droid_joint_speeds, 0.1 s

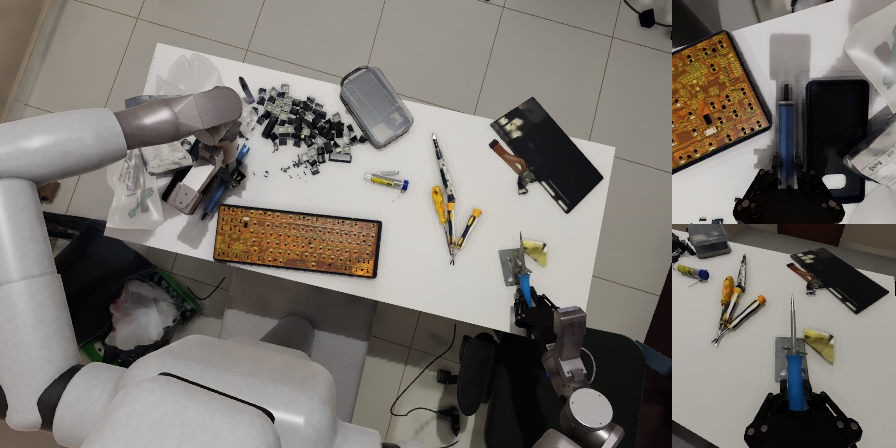R joints -49 33 46 -98 21 8 54, 274 -484 36, 72 31 -62, 40 -92 0, 19. L joints -94 28 127 -80 13 -59 -55, 363 198 18, -27 14 -95, 30 95 6, 19. Camera 238 -92 1024, 9 3 -100, 23 -97 -1

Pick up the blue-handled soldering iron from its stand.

[-0.14, -0.02, 0.20, -0.20, 0.06, 0.13, 0.08, 1.00, -0.22, 0.04, 0.06, -0.11, -0.26, 0.02, -0.12, 1.00]
